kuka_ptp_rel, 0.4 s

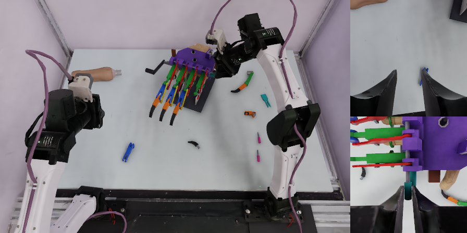R joints 14 121 132 -74 -35 -44, 430 -114 241, 22 65 -73, 93 -37 -4, 11. L joints -4 47 63 -49 2 0, 244 283 276, 84 -11 -54, -11 -99 2, 36. Camera -174 18 958, 51 2 -86, 2 -100 -1

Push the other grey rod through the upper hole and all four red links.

R: PTP_REL {A1 0.33, A2 0.69, A3 1.05, A4 -0.27, A5 0.15, A6 0.27}
R: GRIP(8.5)
L: GRIP(36.0)
